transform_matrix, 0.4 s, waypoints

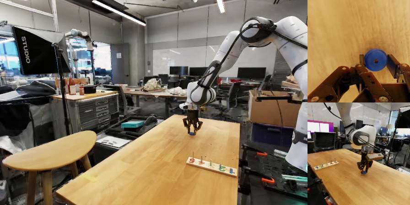R 536 -162 28, 0 2 -100, -98 19 1, 37. Camera 253 824 443, 50 -84 -20, -86 -51 0
matrix: -0.193 -0.981 -0.004 0.536 -0.981 0.193 0.022 -0.162 -0.021 0.008 -1.000 0.028; gripper: 0.037

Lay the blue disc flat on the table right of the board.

matrix: -0.182 -0.983 0.008 0.544 -0.983 0.182 -0.001 -0.167 0.000 -0.008 -1.000 0.016; gripper: 0.000
